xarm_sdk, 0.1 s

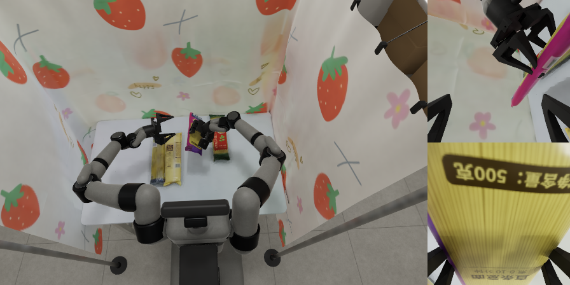R 492 30 149, 5 64 -76, 19 74 64, 78. L 488 134 253, 38 -90 -22, -47 2 -88, 90. Camera -169 -46 1279, 48 -1 -88, -3 -100 0
right.set_servo_cartesian([491.5, 29.6, 149.0, 140.0, -4.5, 169.8])
right.set_gripper_position(732)
left.set_servo_cartesian([488.3, 133.9, 253.0, -103.9, -24.5, -151.5])
left.set_gripper_position(850)

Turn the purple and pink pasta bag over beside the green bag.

right.set_servo_cartesian([499.7, 34.4, 140.3, 147.5, 0.9, 171.7])
right.set_gripper_position(566)
left.set_servo_cartesian([481.0, 138.8, 242.7, -107.8, -25.0, -150.4])
